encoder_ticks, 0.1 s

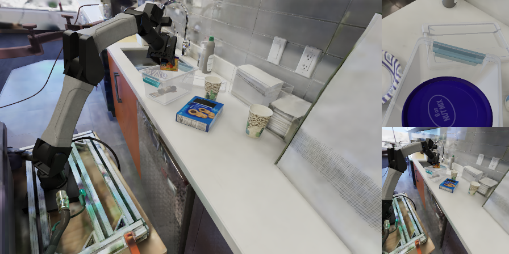R joints 40 127 140 -51 2 -10, 445 354 166, 63 48 -61, 69 -71 16, 71. Camera 195 -512 455, 36 74 -57, 93 -36 11
2503,3491,3640,1471,2074,1937,71

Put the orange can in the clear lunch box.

2504,3543,3669,1421,2086,1931,30
